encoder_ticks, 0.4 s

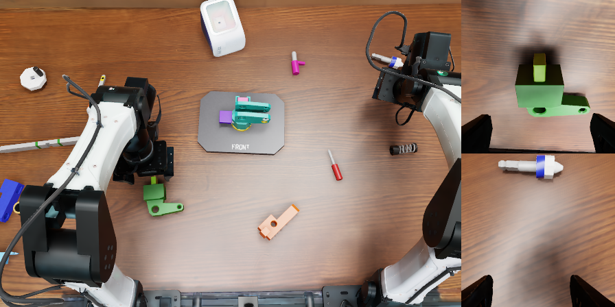R joints -10 109 80 -35 3 8, 455 -337 96, 44 -13 -89, -32 -95 -2, 56. L joints -5 104 74 -75 2 -11, 265 213 82, -26 -1 -97, 7 -100 -1, 72. Camera 49 44 896, 31 -1 -95, -2 -100 0
1930,3293,2961,1646,2076,2137,56,1986,3232,2894,1193,2074,1925,72

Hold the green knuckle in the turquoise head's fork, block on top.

1832,3249,2905,1694,2022,2055,58,1986,3232,2894,1193,2074,1925,73
